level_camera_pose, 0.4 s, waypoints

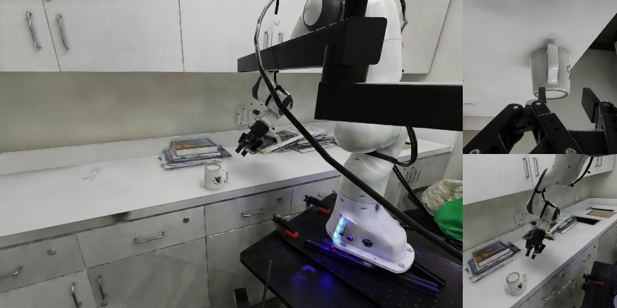R 42 331 928, -64 67 -38, 51 -1 -86, 45. Camera 466, 0 34 94, 100 0 0
R511583482436567462551499414045

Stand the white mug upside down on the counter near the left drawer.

R511583482436567462551499414044
